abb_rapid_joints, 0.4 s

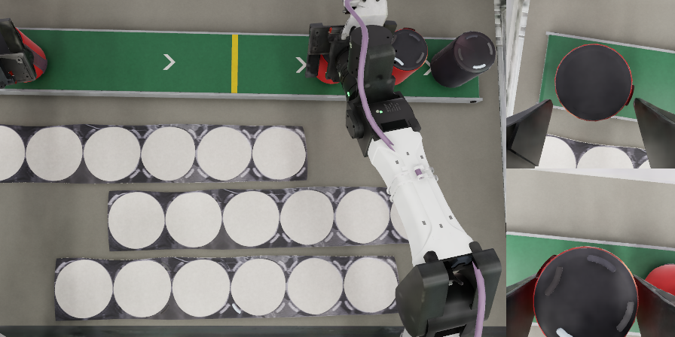R joints 12 130 106 -11 7 5, 608 -194 103, 81 6 -59, 6 -100 -1, 91. L joints 9 122 104 -23 -1 0, 566 401 135, 74 13 -66, 17 -99 0, 90. Camera 303 -12 878, 10 -3 -99, 1 -100 3
T_ROB_R: MoveAbsJ [12.1,130.1,105.8,-10.8,6.9,4.5], vmax, fine, tool0;
T_ROB_R: g_MoveTo 90.7;
T_ROB_L: MoveAbsJ [9.2,121.8,103.9,-22.6,-0.5,-0.1], vmax, fine, tool0;
T_ROB_L: g_MoveTo 90.4;

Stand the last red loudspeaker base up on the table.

T_ROB_R: MoveAbsJ [12.7,118.9,97.8,-14.1,7.4,5.1], vmax, fine, tool0;
T_ROB_R: g_MoveTo 91.2;
T_ROB_L: MoveAbsJ [9.4,130.2,110.3,-19.6,-0.2,-0.2], vmax, fine, tool0;
T_ROB_L: g_MoveTo 90.8;
